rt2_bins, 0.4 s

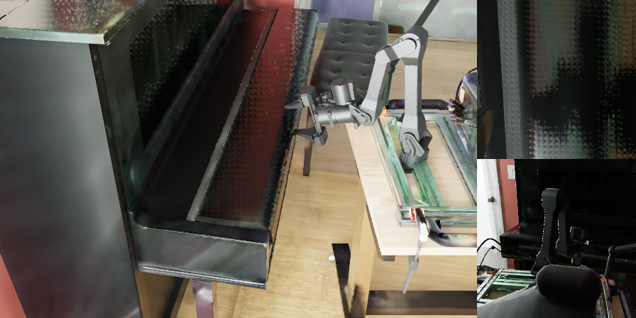R 339 -161 54, 89 -32 -32, -32 7 -95, 83. Camera 462 1209 918, 3 -80 -60, -100 -3 0

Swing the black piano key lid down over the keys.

0 128 128 127 128 128 128 13
